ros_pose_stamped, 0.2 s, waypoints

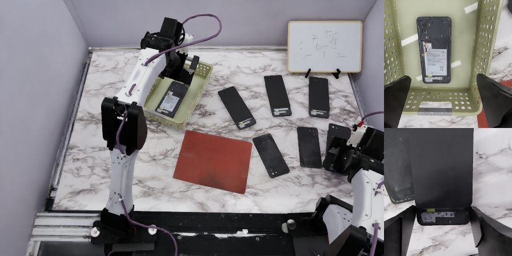R 174 -391 68, 54 -21 -82, -37 -93 -1, 76. L 490 132 149, 43 -19 -88, -41 -91 0, 92. Camera -155 76 940, 49 0 -87, -3 -100 -2
right_pose: {position: {x: 0.1739, y: -0.3913, z: 0.0676}, orientation: {x: 0.937, y: -0.179, z: 0.296, w: 0.053}}
right_gripper: {position: 0.0756}
left_pose: {position: {x: 0.4901, y: 0.1318, z: 0.1488}, orientation: {x: 0.948, y: -0.204, z: 0.238, w: 0.051}}
left_gripper: {position: 0.0918}

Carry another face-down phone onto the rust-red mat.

right_pose: {position: {x: 0.1925, y: -0.3759, z: 0.0864}, orientation: {x: 0.923, y: -0.208, z: 0.316, w: 0.074}}
right_gripper: {position: 0.0619}
left_pose: {position: {x: 0.4720, y: 0.1234, z: 0.1466}, orientation: {x: 0.957, y: -0.192, z: 0.211, w: 0.048}}
left_gripper: {position: 0.0924}
